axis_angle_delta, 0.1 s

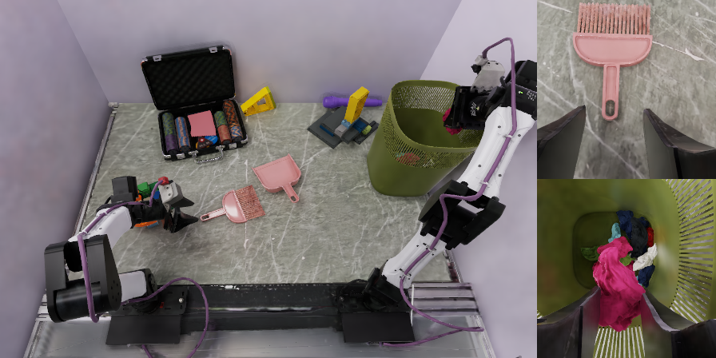R 390 -507 307, 71 -1 -71, -3 -100 -1, 36. L 235 202 93, 34 -88 -34, -93 -37 2, 52. Camera -180 9 947, 52 -3 -85, -2 -100 3

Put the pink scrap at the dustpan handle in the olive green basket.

right position: 0.9 -0.1 -1.0; rotation: -0.76 -0.11 -0.64 0.7; gripper: 0.0
left rotation: -0.10 -0.64 -0.76 0.2; gripper: 5.3
